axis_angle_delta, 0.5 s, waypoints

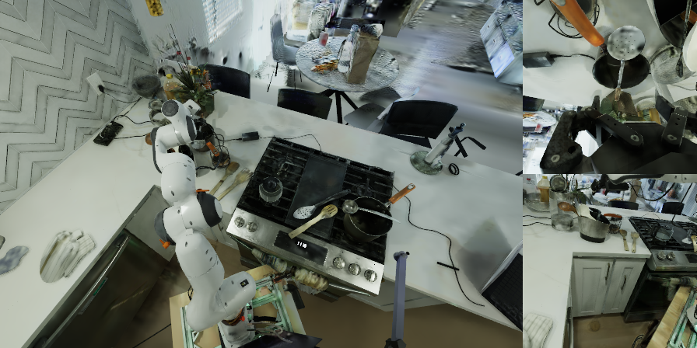R 853 -44 251, 56 -16 -81, 25 97 -1, 85. Camera -124 -105 1097, 54 -18 -82, -31 -95 0

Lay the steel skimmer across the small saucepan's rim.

position: -0.1 0.0 -0.2; rotation: -0.39 0.92 -0.08 0.2
